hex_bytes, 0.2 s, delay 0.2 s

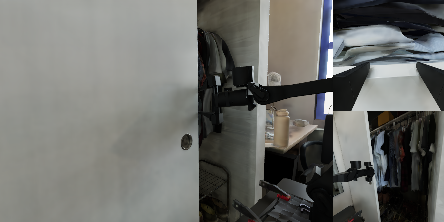R 134 38 673, -75 10 65, 8 100 -6, 85. Camera 380, 0 11 99, 100 3 0

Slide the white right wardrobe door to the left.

7777FD81A80080080002B
